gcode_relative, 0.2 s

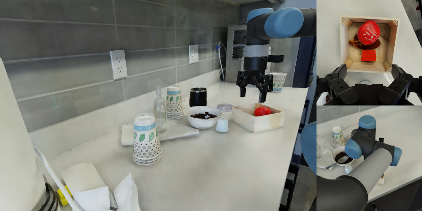R 390 -143 115, 0 0 -100, -94 33 0, 85. Camera 83 535 328, 76 -57 -31, -62 -78 -7

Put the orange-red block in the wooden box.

G91 G1 X0.4 Y-0.4 Z0.2 A0.1 B0.1 C0.0 S85.0
